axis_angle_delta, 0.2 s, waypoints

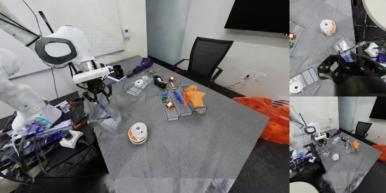R 322 -227 174, -4 -36 -93, -99 12 -1, 44. Camera 314 -653 535, 39 62 -67, 82 -58 -6

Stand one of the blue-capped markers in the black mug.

position: -2.0 4.9 0.7; rotation: -0.01 -0.02 1.00 23.7; gripper: 4.4
